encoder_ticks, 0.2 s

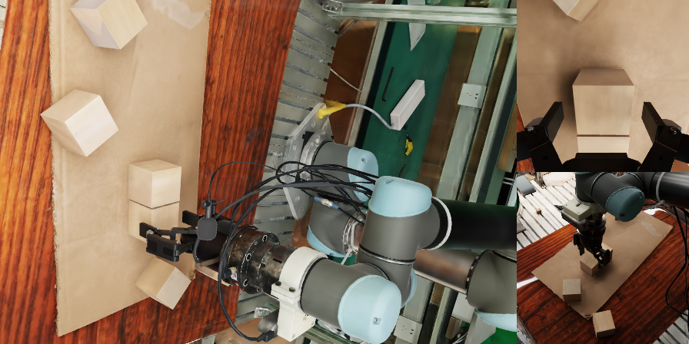R joints 0 -81 103 -109 -89 -99, 520 115 62, 0 1 -100, 98 19 0, 87. Camera 1077 -87 622, -81 11 -57, -58 -20 79
2048,1122,3218,807,1030,925,87

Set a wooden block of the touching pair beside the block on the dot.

2040,1112,3171,861,1030,917,87
